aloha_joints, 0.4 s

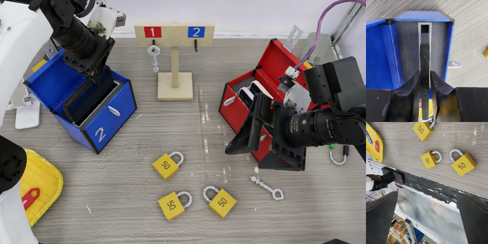R joints 18 69 69 -63 -26 34, 203 -142 228, 25 55 -80, -9 -81 -59, 86. L joints -14 119 124 -76 6 18, 418 196 197, 28 -18 -94, -54 -84 0, 13. Camera 5 0 720, 48 -2 -88, -1 -100 2
[-0.242, 2.069, 2.158, -1.330, 0.101, 0.311, 0.15, 0.306, 1.203, 1.203, -1.097, -0.454, 0.599, 0.99]

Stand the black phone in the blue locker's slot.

[-0.242, 2.074, 2.129, -1.293, 0.108, 0.307, 0.00, 0.306, 1.203, 1.203, -1.097, -0.454, 0.599, 1.00]
